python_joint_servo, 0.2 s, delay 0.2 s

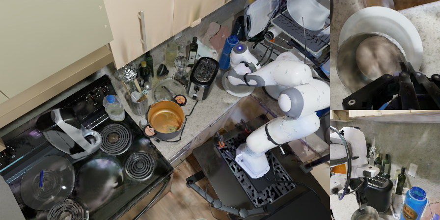R joints 4 -12 -18 -147 -27 136 5, 424 -149 112, -1 -25 -97, 2 97 -25, 4. Camera -120 665 1344, 40 -22 -89, -47 -88 1
arm.servo_j([0.067, -0.211, -0.312, -2.561, -0.467, 2.379, 0.093])
arm.gripper.move(0.004)

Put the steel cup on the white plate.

arm.servo_j([0.037, -0.021, -0.359, -2.562, -0.522, 2.604, 0.056])
arm.gripper.move(0.000)
